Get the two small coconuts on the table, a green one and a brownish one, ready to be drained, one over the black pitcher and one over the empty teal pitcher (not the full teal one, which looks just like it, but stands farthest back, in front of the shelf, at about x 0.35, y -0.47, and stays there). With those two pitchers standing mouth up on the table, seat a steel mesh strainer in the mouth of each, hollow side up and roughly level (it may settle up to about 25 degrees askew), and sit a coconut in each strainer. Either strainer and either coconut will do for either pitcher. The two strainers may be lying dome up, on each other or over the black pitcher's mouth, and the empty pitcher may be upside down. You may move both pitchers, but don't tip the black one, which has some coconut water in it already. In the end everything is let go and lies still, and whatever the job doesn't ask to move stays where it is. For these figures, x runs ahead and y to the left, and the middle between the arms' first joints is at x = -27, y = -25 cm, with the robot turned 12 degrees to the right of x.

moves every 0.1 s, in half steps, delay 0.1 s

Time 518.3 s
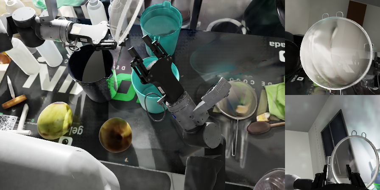C565 R490605332445440558560521577041e514647215 L483628352598498482482480404027e353607318

L543494490490498480490
L519490501495498491490
L509490502e505512494
L501490504e501508496
L502488501
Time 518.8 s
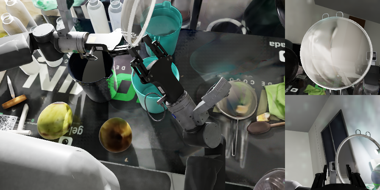C565 R490605332445440558560521577041e514647215 L491629350598487484482476405027e360615318

L502488501
L502488501
L502490501
L502492501
L501494502
